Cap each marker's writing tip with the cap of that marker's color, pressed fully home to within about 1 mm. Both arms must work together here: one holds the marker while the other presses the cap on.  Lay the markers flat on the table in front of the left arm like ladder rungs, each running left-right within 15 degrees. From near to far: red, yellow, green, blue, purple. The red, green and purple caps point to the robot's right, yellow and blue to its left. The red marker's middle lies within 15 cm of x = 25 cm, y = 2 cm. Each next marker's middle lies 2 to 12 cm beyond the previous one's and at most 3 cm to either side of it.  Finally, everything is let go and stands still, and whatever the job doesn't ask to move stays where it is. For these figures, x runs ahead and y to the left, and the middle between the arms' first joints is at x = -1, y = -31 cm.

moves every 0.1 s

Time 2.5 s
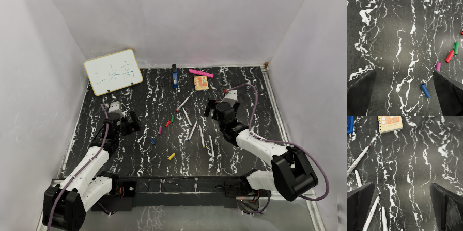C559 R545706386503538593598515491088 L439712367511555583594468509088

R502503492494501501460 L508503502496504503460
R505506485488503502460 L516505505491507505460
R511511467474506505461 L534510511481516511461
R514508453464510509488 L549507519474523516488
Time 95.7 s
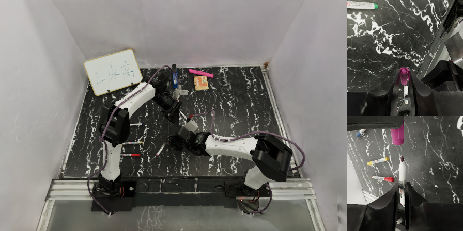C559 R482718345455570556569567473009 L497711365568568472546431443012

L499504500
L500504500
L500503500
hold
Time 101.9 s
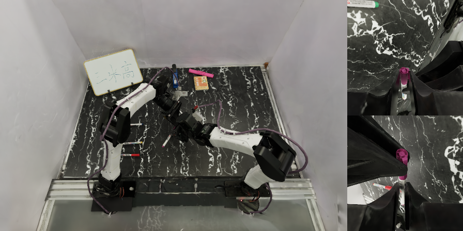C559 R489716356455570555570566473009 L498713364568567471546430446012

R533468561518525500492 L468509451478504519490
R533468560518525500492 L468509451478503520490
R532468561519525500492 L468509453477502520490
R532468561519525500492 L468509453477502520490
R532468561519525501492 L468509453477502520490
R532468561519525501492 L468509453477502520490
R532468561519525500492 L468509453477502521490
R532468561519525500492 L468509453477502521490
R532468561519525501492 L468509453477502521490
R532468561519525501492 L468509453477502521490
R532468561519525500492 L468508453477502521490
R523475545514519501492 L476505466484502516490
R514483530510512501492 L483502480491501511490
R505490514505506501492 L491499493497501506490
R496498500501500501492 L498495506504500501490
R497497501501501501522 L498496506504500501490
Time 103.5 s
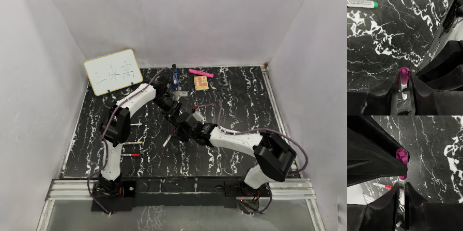C559 R489716355455571554570566473009 L498713364568567471546429446012

R498497502501501501522 L498496505503500502490
R498497503501501501520 L498496503503500502490
R498497502 L498496503503500502490
R497497502 L498496504503500502490
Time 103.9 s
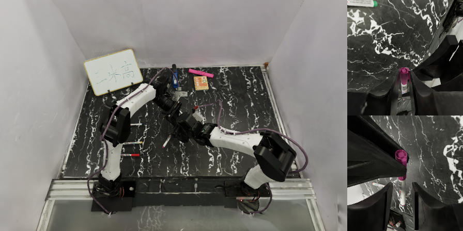C559 R489717355455571554570565472030 L498713364568567471546429446012

R497496503 L498496504503500502490
R497497503 L498496504503500502490
R499495501 L499496505503500501490
R500494499 L499497504503500500490
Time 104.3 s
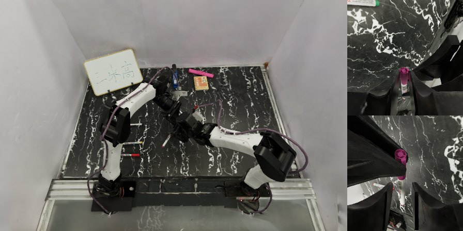C559 R489716356455571555570566473030 L497712364567568472547431445012

R507486490 L498498503503502501490
R514477483 L495500503503503501490
R516476481 L479506511508510507490
R516483481 L463514518513517512490
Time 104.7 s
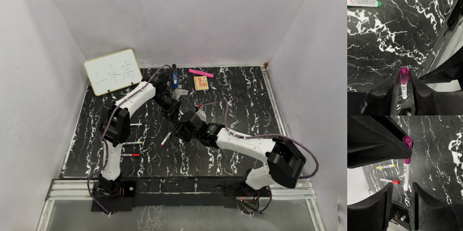C559 R491707353453567557567569475030 L496710366564572473546436439012

R512500486497501498500 L441526528519526519490
R509511491496501496500 L423540532521531526490
R506514494496501496500 L412548532521535531490
R504513495497500497500 L408548532522538533490
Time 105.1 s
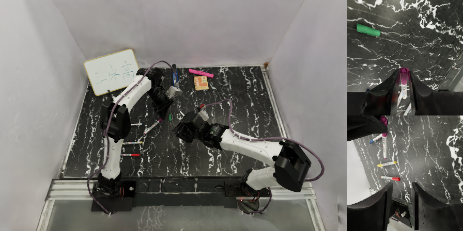C559 R493705351453567557568569474030 L477716377542588479539462416012

R503512495497500497500 L409544535524540533490
R503511496497500498500 L411542537524540533490
R503511496497500498500 L423543531520534529490
R503510497 L438536530519529523490
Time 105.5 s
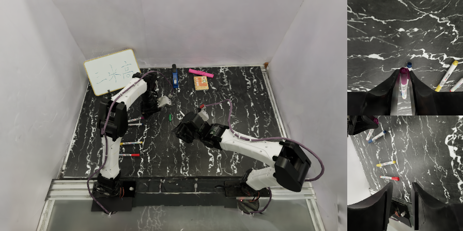C559 R493705351454568557568568473030 L453728384509599488515486402012

R502509497 L462526526516520514490
R502509497 L479522520512513508490
R502508498 L490519514507507504490
R501506498 L493517508504504502490
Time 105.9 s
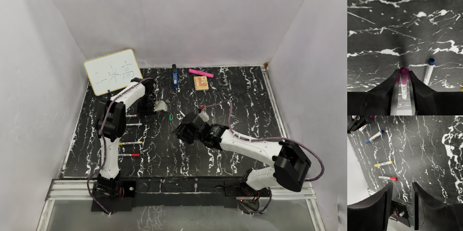C559 R494707350455569556569567472030 L448733389500600498502498400012

R500504499 L494514503502502502490
R499502500 L494514499
L493513497499500502528
L494511497499500501528
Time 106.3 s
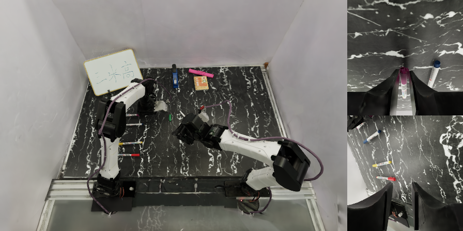C559 R494708350455570556569566472030 L448734391500600500501500400026

L494511496498500501526
R499498500 L494511495
L494511495
L494510496
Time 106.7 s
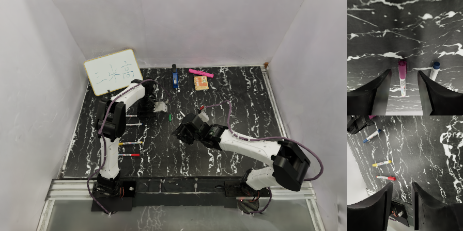C559 R494708350455570555569566472030 L447735390500600500501500400040

L496507498
L498503500
L499501499
L500491499
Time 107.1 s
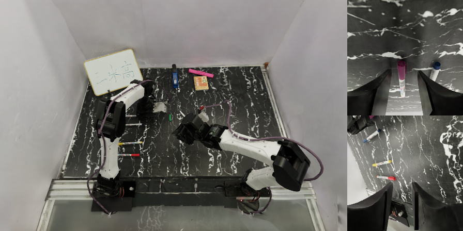C559 R494708350455570555569566472030 L446736390500600499501499400040

L500481499
L507472499500493500500
L514463501502485499500
L528467502503469498500
L539476500504456497500
